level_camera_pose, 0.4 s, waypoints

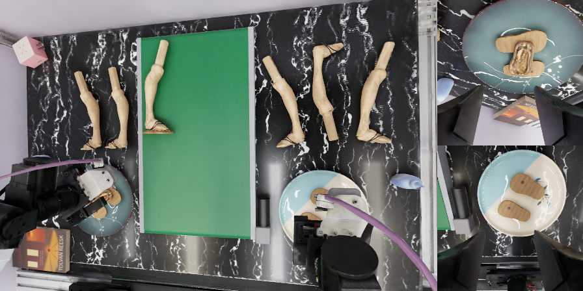R 89 523 -169, -1 91 42, 100 0 2, 62. L -472 591 -133, -3 100 6, 55 6 -83, 66. Camera 705, -20 98 -1, 98 20 0
R522631208499591542600500502062 L382648217497600506555506417066

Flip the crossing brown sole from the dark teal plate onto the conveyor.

R522631208499591541600500502062 L377651209500600499546499411066
